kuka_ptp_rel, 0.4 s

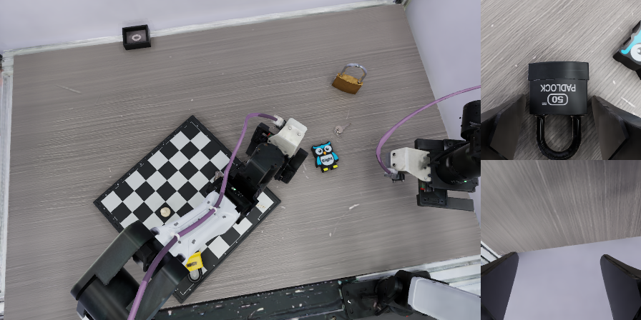R joints -25 86 61 -65 4 -100, 213 -454 94, -3 -7 -100, 97 -26 -1, 86. L joints -53 128 75 23 -6 -3, 363 -136 19, 61 -61 -50, -71 -71 0, 68. Camera 152 0 755, 26 -4 -96, -16 -99 0

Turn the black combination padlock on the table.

R: GRIP(86.6)
L: PTP_REL {A1 0.04, A2 -9.06, A3 -2.87, A4 -8.70, A5 2.29, A6 3.25}
L: GRIP(68.2)
